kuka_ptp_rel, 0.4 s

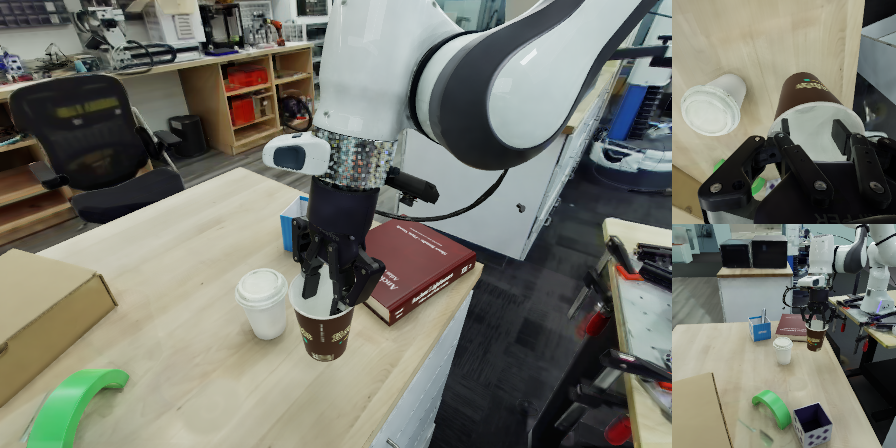R joints -5 25 37 -117 -9 149 -35, 541 353 148, 9 23 -97, -94 35 0, 51. Camera 377 606 472, 41 -72 -56, -88 -48 -2

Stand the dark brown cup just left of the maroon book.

PTP_REL {A1 0.01, A2 0.15, A3 -0.03, A4 -0.16, A5 -0.26, A6 0.31, A7 0.50}
GRIP(51.0)
